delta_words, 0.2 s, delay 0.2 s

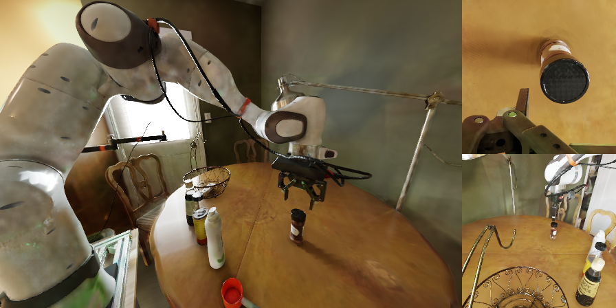R 220 304 394, -2 100 -1, -73 -1 68, 79. Camera 466, -2 27 96, 100 6 0

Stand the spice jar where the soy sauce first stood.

R right 2 down 36 near 4 tipright 1 close 1
